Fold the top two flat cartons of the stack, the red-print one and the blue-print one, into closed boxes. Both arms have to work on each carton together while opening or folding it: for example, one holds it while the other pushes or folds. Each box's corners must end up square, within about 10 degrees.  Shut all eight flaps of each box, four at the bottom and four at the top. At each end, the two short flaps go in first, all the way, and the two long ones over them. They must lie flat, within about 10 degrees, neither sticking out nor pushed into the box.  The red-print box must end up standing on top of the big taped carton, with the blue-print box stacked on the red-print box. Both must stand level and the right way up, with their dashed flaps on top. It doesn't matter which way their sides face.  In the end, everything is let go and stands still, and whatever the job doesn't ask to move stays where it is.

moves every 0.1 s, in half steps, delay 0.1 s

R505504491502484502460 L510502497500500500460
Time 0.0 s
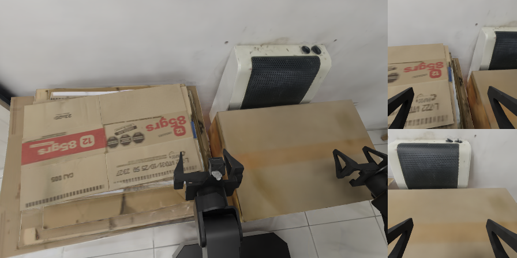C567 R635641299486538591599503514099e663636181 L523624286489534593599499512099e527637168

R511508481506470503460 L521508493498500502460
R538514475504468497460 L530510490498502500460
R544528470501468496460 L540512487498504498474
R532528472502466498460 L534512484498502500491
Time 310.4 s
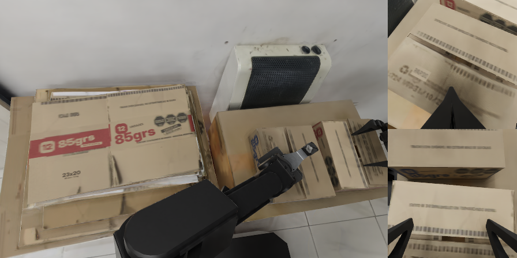C567 R652653302451587496490499599098e704568252 L590656290556573539557500418000e500587242

R430518480498494500500 L432496507
R442514482498494500500 L446492509
R457514486 L460488509502500500500
R456514484498498500500 L460490509
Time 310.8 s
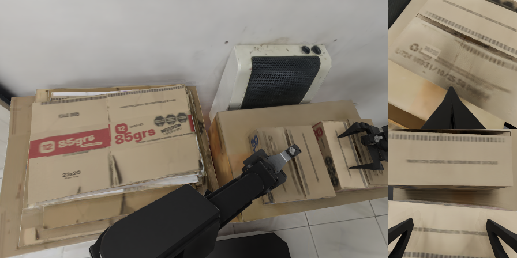C567 R642656301454589496489499599098e701571254 L580658289555575538557500418000e494585239

R456512484498496500500 L456490514501496504500
R460510482498496500500 L462490513
R469510488e488520500 L472488514
R472510484496496499500 L474488513
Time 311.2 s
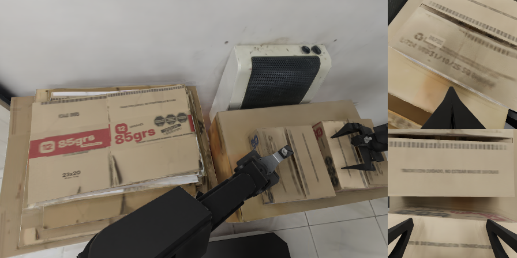C567 R637657300456590497489498599098e699573255 L575659288554576537557499418000e491584238

R472510486 L472488514
R471504492 L468490516502498502500
R471504492 L468490516
R477504491 L471488518
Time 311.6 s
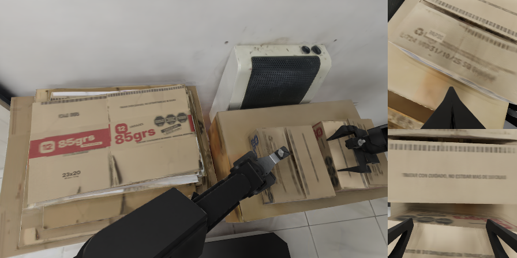C567 R635659299457590495488499599098e697575256 L573660287554576536556499417000e490583237

R479504489 L479486517
R483504490 L485486518
R485502490 L488486517
R485502490 L486486516
R485502490 L488484517
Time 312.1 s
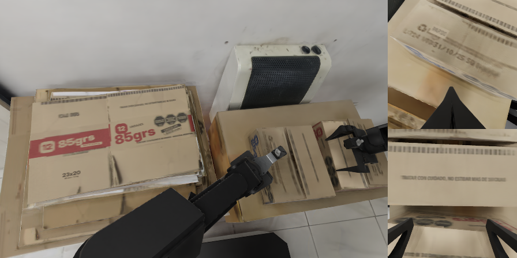C567 R634659299457590495488499599098e697575256 L571660288554576536557499418000e489583236

R487502492 L488486513
R492500497 L493494507
hold
hold
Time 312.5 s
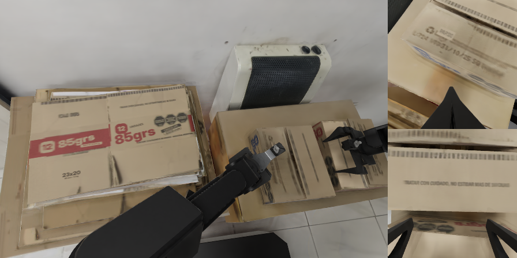C567 R632659298456590494487500599098e696576256 L570659290553576538557501418000e488581236

hold
R500508500 L506494501492490497540
R498514500 L512492502487482494540
R498520500 L520486501487482490532
R502524502 L527488492485484488512
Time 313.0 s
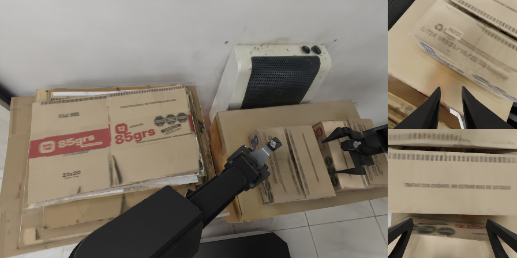C567 R631660297455589493486500599098e696577256 L568658292550577538565495424033e488581236

R505526505501500496500 L530492484483484488500
R507526505 L535498480482484487500
R498518502 L541494481480482485500
R492512501 L547490482478478485500
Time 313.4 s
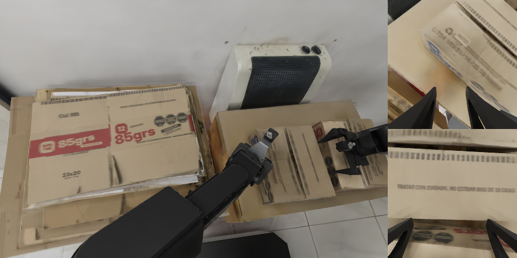C567 R630663298455589494486500599098e694578257 L569656293549579538576483437039e488583235

R486508498 L547488484478478483500
R480508495500500502500 L549488482478478483500
R475508495 L543488484476476485500
R471512492 L545488482476478483500
